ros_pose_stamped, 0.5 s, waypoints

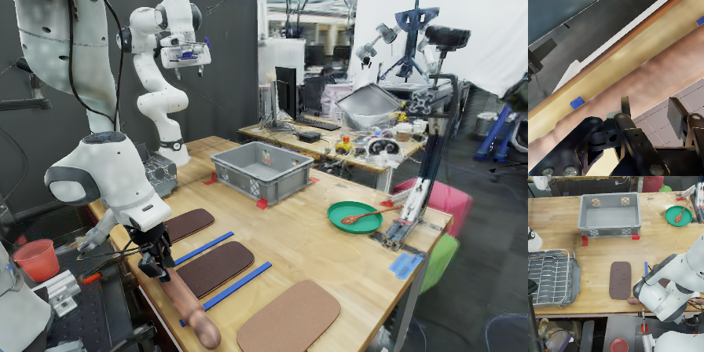R 282 3 82, 12 -6 -99, 51 86 1, 41. Camera 219 -526 546, 51 75 -43, 81 -58 -5
pose: {position: {x: 0.2819, y: 0.0028, z: 0.0824}, orientation: {x: 0.263, y: 0.963, z: -0.012, w: 0.066}}
gripper: {position: 0.0414}

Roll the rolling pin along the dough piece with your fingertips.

pose: {position: {x: 0.2776, y: 0.0066, z: 0.0833}, orientation: {x: 0.255, y: 0.965, z: -0.006, w: 0.064}}
gripper: {position: 0.0418}
